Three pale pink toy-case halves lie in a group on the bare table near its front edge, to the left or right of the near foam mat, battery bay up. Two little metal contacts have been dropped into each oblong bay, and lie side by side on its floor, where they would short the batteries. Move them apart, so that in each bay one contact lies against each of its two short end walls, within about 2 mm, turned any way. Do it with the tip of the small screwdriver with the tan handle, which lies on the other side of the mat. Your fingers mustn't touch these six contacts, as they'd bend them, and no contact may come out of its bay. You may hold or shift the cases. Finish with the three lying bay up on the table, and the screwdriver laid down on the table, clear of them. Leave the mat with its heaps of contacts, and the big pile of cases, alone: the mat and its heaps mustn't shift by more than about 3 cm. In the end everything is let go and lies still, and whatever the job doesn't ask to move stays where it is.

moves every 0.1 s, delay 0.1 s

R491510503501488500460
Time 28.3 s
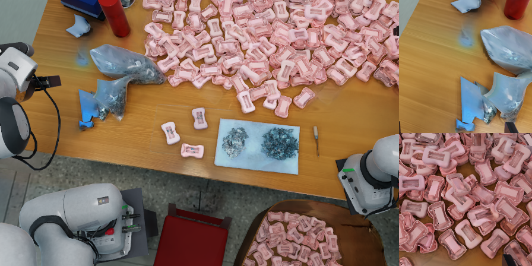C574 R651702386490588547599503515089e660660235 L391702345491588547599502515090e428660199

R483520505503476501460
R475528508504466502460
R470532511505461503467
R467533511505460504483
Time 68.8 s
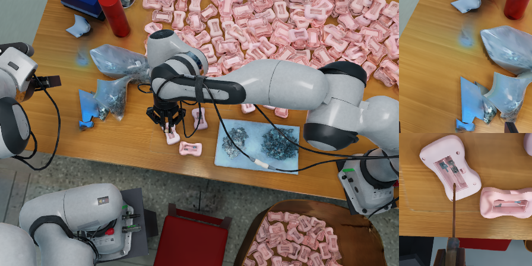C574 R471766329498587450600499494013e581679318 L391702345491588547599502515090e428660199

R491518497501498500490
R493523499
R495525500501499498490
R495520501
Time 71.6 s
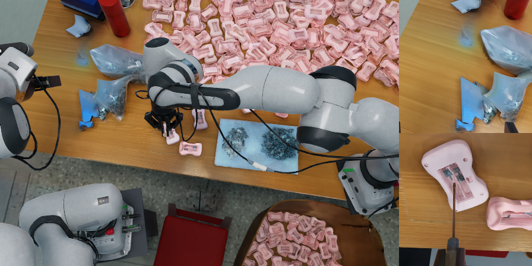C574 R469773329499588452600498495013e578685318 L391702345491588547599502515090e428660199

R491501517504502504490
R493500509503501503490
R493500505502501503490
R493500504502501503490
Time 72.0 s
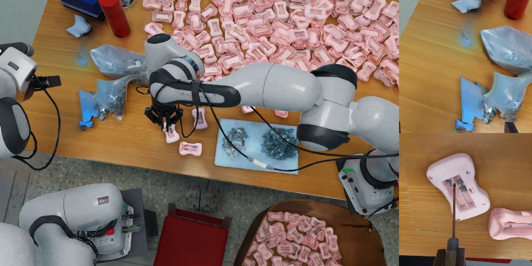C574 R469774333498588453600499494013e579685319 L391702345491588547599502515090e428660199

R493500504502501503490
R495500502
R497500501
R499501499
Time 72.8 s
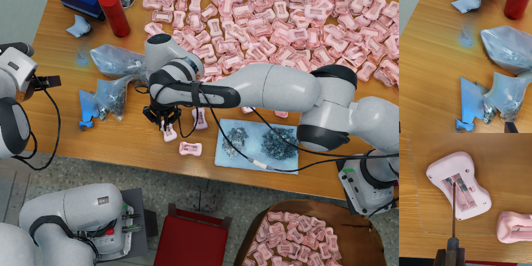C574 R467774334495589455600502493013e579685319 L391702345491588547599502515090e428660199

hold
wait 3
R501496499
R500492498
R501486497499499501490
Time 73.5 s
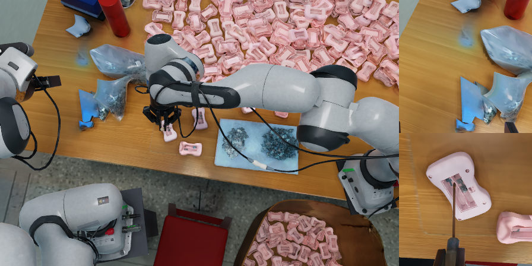C574 R467774334495589455600502493013e579684319 L391702345491588547599502515090e428660199

R502480497
R502480502499500502490
R502482508499501501490
R502493507
R500503504
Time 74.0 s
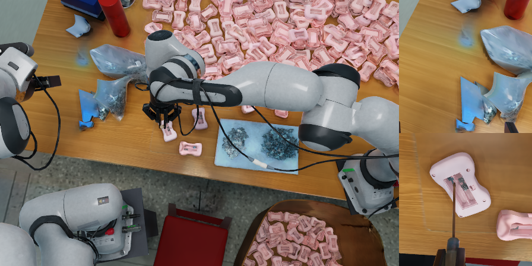C574 R467770336494590456600503492013e579683319 L391702345491588547599502515090e428660199

R501507501
R501509499498500499490
R499506499
R497502500
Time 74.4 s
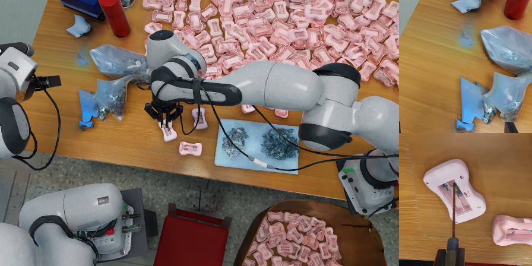C574 R469773336495590456600502492013e579683319 L391702345491588547599502515090e428660199

R495500500
R495498500
R495498500
R495498500
R495498500
R495498500
R495499499
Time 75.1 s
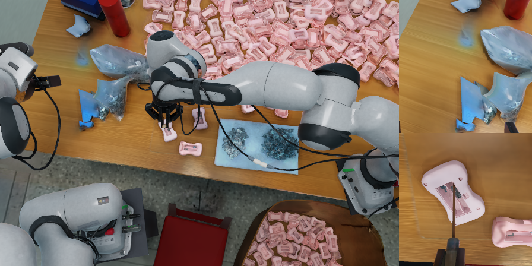C574 R468773336495589456600502492013e579684319 L391702345491588547599502515090e428660199

R497500499
hold
hold
R501499499
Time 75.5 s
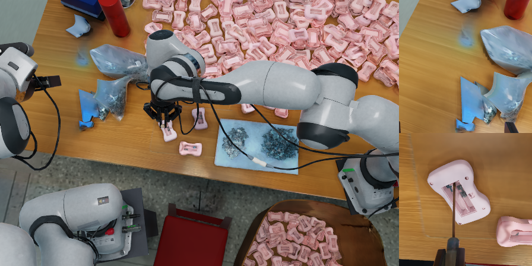C574 R467773336494589455600503492013e579685320 L391702345491588547599502515090e428660199

R502499499
R502499500
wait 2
R504499496499500499490
R506499491498499498490
R507499488497499497490
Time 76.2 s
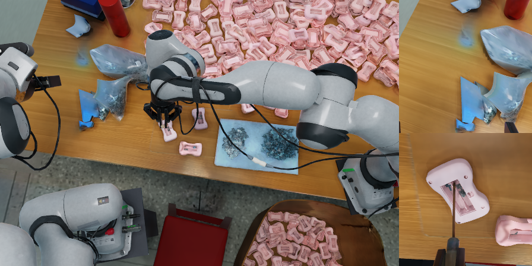C574 R468773335495589454600502493013e579685320 L391702345491588547599502515090e428660199

R508498486497499497490
R508498486497499497490
R508497486497499497490
R507497489498499498490
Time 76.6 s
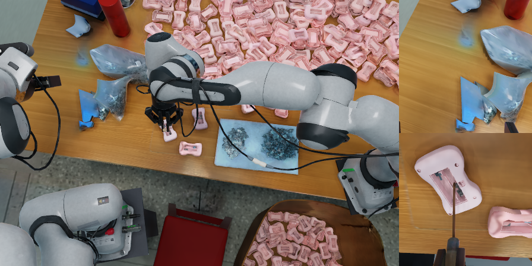C574 R470773332499587451600499495013e579685320 L391702345491588547599502515090e428660199

R505498493
R503498496
R503498497
R503498498
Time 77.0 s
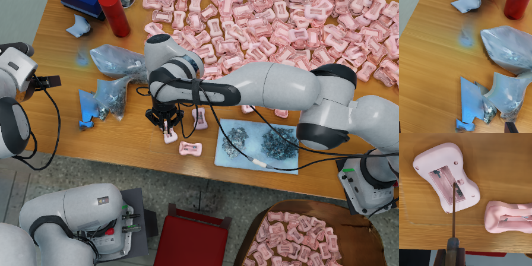C574 R470773330500587450600498496013e579685320 L391702345491588547599502515090e428660199

R503498498
R503498498
R503498498
R503498498
R503498499
R503498499
R502499500
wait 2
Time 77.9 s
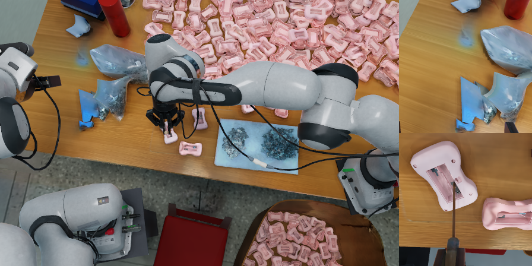C574 R471772330500586450600497495013e579684320 L391702345491588547599502515090e428660199

hold
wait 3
R499497501
R499492501
R500488501
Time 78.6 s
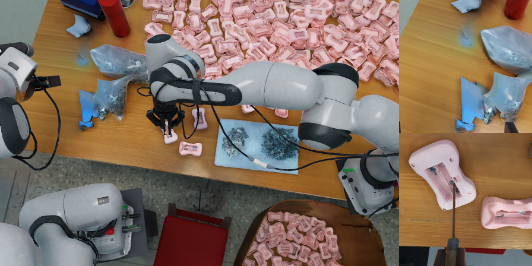C574 R471772329500586450600497496013e579683320 L391702345491588547599502515090e428660199

R501484501500501501490
R503479501
R504475500
R514471506500498500490
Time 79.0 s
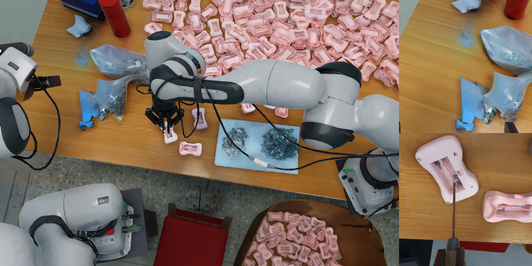C574 R471768330498587450600499495013e580681319 L391702345491588547599502515090e428660199

R525469511500495499490
R543477521500491499490
R557485531500488500490
R569495538500485501490
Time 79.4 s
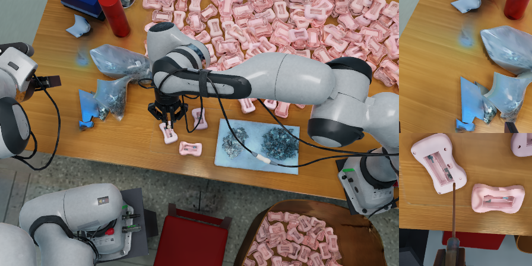C574 R476760332501587451600498499013e584675320 L391702345491588547599502515090e428660199

R576500540500484501490
R563514530500487501490
R547526519499490501490
R527524509500493502490
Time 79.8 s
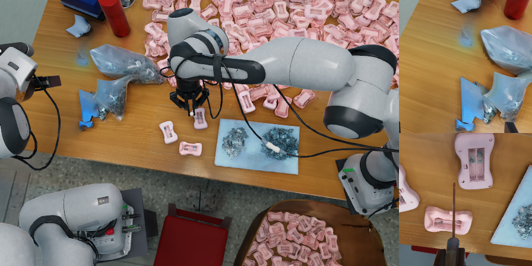C574 R495761343507587452599498511013e590665321 L391702345491588547599502515090e428660199

R512517505500495502490
R504508504501497502490
R499500505501497502490
R497498505501498503490
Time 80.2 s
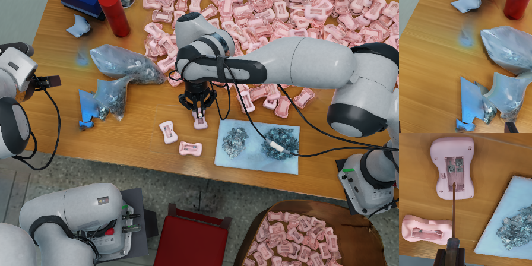C574 R500767344509587451599497514013e592664322 L391702345491588547599502515090e428660199

R497498505501498503490
R498499505501498502490
R500500504
R500501503
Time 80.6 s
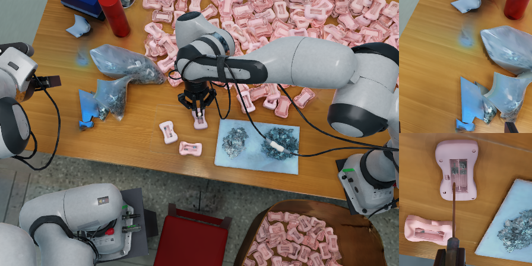C574 R500766345508587452599499516013e592664321 L391702345491588547599502515090e428660199

R500501502
hold
hold
R501502506
R502503510500502500490
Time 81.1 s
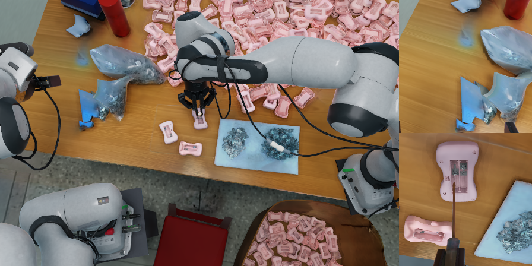C574 R500766345508588452599500516013e592663322 L391702345491588547599502515090e428660199

R502504514
R503505515500503500490
R502505511
R500505506
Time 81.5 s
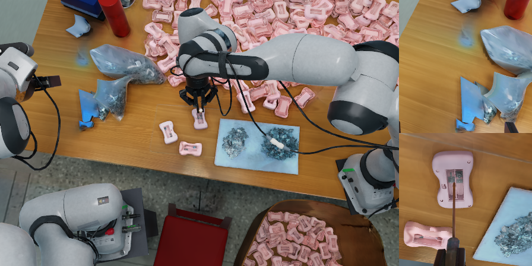C574 R501766348507588452599500514013e592664323 L391702345491588547599502515090e428660199

R497512502500500499490
R495519501500500498490
R497522501
R497522501499500497490
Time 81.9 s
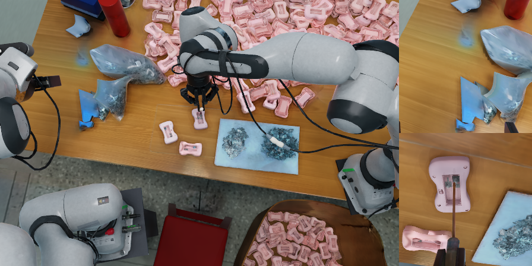C574 R502768349507588452599499513013e592664323 L391702345491588547599502515090e428660199

R496517500
R495511501
R493506501
R493504501
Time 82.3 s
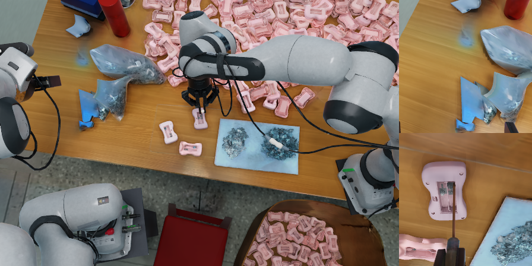C574 R503772349509587452599497513013e591666324 L391702345491588547599502515090e428660199

R493503501
R494504501
R496504500
R498502499
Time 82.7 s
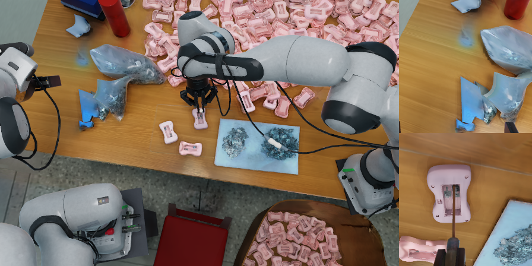C574 R501773350509587452599498514013e590667324 L391702345491588547599502515090e428660199

hold
R501498499
R501497499
R501497499
